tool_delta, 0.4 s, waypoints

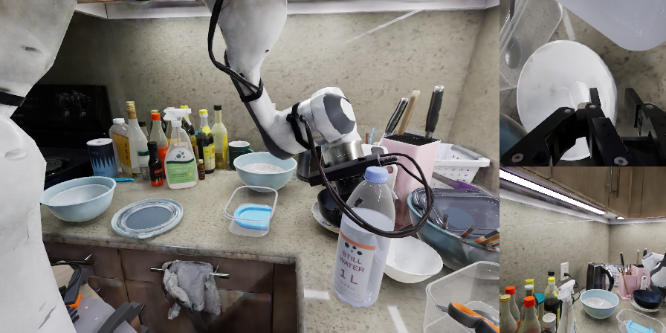R 256 346 446, 24 84 -49, -80 45 39, 30. Camera 400, 0 36 93, 100 0 0

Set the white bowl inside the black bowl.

R501501501500500500470
